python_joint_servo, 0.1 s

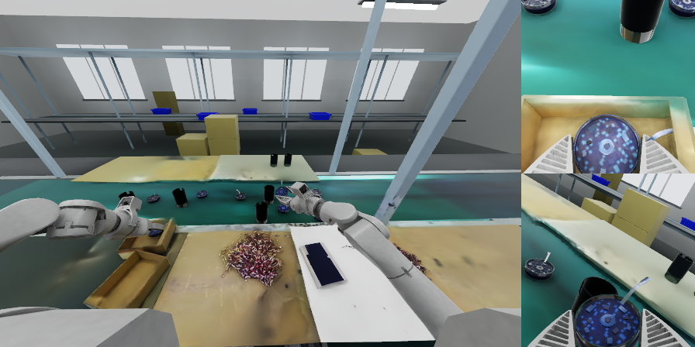R joints -76 -31 -14 -129 1 -39 16, 469 -87 126, 84 42 -35, 54 -75 39, 62. L joints 112 66 -38 -115 -98 51 33, 318 495 35, 57 10 -81, 18 -98 1, 63. Base. Camera -121 26 573, 87 0 -50, 0 -100 0
right.servo_j([-1.320, -0.545, -0.236, -2.249, 0.010, -0.683, 0.280])
right.gripper.move(0.062)
left.servo_j([1.956, 1.153, -0.663, -2.014, -1.713, 0.895, 0.580])
left.gripper.move(0.063)
base.move(0.000, 0.000, 0.000)

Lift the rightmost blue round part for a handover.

right.servo_j([-1.313, -0.540, -0.250, -2.252, 0.002, -0.693, 0.273])
right.gripper.move(0.022)
left.gripper.move(0.022)
